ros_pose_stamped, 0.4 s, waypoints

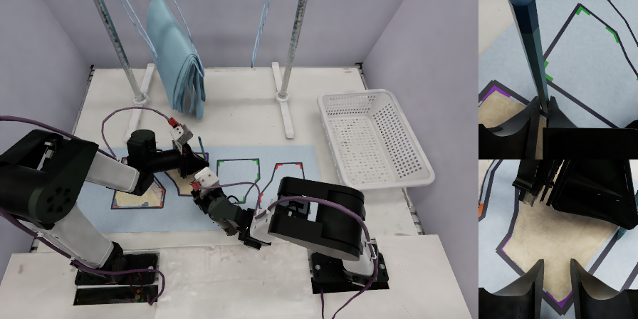R 225 112 22, 73 63 -25, 65 -76 0, 24. L 303 96 39, 37 -88 -31, -82 -47 34, 7. Camera -10 7 692, 44 -3 -90, -1 -100 3
right_pose: {position: {x: 0.2250, y: 0.1118, z: 0.0223}, orientation: {x: -0.743, y: -0.273, z: -0.573, w: 0.214}}
right_gripper: {position: 0.0238}
left_pose: {position: {x: 0.3025, y: 0.0956, z: 0.0391}, orientation: {x: 0.744, y: -0.315, z: 0.423, w: 0.410}}
left_gripper: {position: 0.0068}

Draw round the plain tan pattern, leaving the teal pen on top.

right_pose: {position: {x: 0.2232, y: 0.1104, z: 0.0151}, orientation: {x: -0.748, y: -0.282, z: -0.564, w: 0.207}}
right_gripper: {position: 0.0241}
left_pose: {position: {x: 0.2631, y: 0.0922, z: 0.0360}, orientation: {x: 0.747, y: -0.333, z: 0.394, w: 0.421}}
left_gripper: {position: 0.0000}
